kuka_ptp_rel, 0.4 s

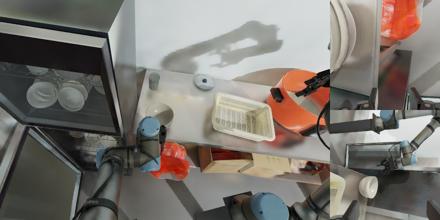R joints -129 -122 -48 -163 133 109, 401 -567 425, -9 94 -33, -3 33 94, 88. L joints -95 -88 -135 -31 94 -263, 428 142 101, 28 2 -96, -94 22 -26, 45. Camera 46 195 939, 53 -20 -82, -21 -97 10

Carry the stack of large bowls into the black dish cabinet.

L: PTP_REL {A1 -5.14, A2 -2.39, A3 6.19, A4 -0.52, A5 -2.88, A6 -1.56}
L: GRIP(45.0)
